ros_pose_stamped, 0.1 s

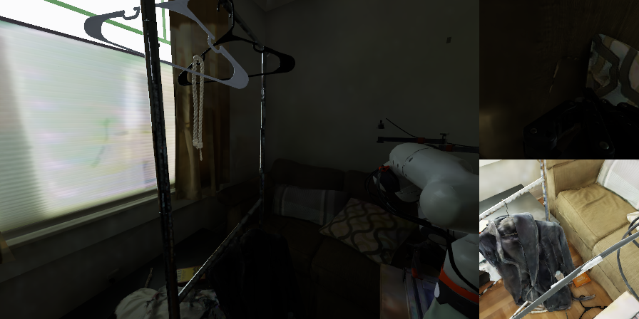R 26 -661 124, 46 -40 -79, 85 -4 52, 0. Camera 198 589 824, 59 -79 -19, -80 -60 0
pose: {position: {x: 0.0259, y: -0.6608, z: 0.1236}, orientation: {x: 0.720, y: 0.615, z: 0.049, w: 0.318}}
gripper: {position: 0.0000}

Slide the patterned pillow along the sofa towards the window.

pose: {position: {x: 0.0345, y: -0.6654, z: 0.0981}, orientation: {x: 0.721, y: 0.615, z: 0.049, w: 0.317}}
gripper: {position: 0.0003}
